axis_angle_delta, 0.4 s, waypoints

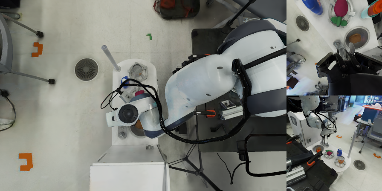R 690 183 149, 16 6 -99, -85 52 -11, 25. Camera 581 166 1035, 0 -13 -99, -100 -3 0

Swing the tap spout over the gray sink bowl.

position: -1.6 1.6 0.7; rotation: -0.70 -0.58 0.42 0.9; gripper: 2.4
